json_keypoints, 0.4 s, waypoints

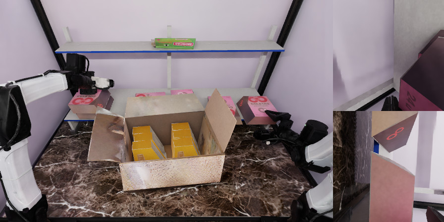R 376 -422 124, 92 37 -13, 13 3 99, 89. L 562 355 200, 80 1 -59, -59 0 -80, 0. Camera -173 0 653, 76 1 -65, 0 -100 -1
{"right": {"points": [265.6, -467.2, 139.7, 369.0, -424.0, 70.2, 382.7, -420.6, 178.4]}, "left": {"points": [465.4, 354.1, 271.0, 556.1, 355.1, 191.7, 567.9, 355.1, 207.8]}}

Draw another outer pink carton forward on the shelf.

{"right": {"points": [281.1, -465.8, 148.0, 389.7, -426.5, 88.4, 397.4, -424.0, 188.0]}, "left": {"points": [427.0, 354.6, 289.7, 515.0, 354.9, 207.6, 527.4, 354.8, 223.3]}}
